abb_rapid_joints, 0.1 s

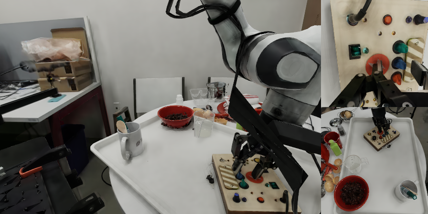R joints -17 57 -9 -89 17 126 -80, 547 -219 55, -25 23 -94, -66 66 34, 45. Camera 161 -367 399, 58 71 -38, 75 -65 -7
MoveAbsJ [-16.6,56.9,-9.0,-88.9,17.1,125.5,-79.9], vmax, fine, tool0;
g_MoveTo 45.4;

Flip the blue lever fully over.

MoveAbsJ [-16.8,56.9,-8.8,-89.7,17.7,126.5,-80.1], vmax, fine, tool0;
g_MoveTo 9.8;
